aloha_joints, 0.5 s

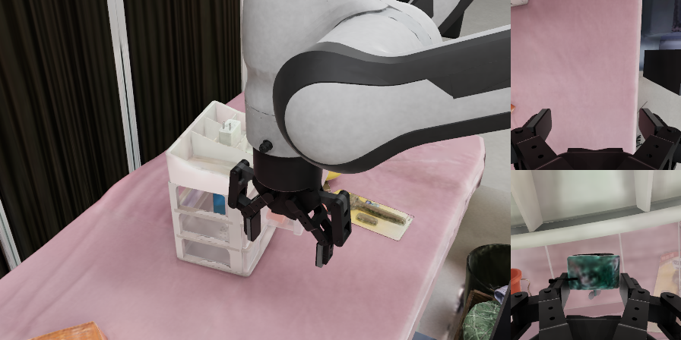R joints -1 5 23 -136 -3 141 -22, 469 -65 155, 0 0 -100, 2 -100 0, 49. L joints -1 -40 0 -153 -1 113 45, 332 245 309, -1 -1 -100, -100 1 1, 85. Camera 114 689 760, 42 -71 -57, -87 -50 -1
[-0.011, -0.695, 0.008, -2.678, -0.011, 1.974, 0.789, 1.00, -0.023, 0.089, 0.397, -2.371, -0.058, 2.455, -0.388, 0.58]

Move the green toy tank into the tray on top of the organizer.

[-0.011, -0.695, 0.008, -2.678, -0.011, 1.974, 0.789, 1.00, -0.024, 0.076, 0.398, -2.369, -0.049, 2.439, -0.395, 0.08]
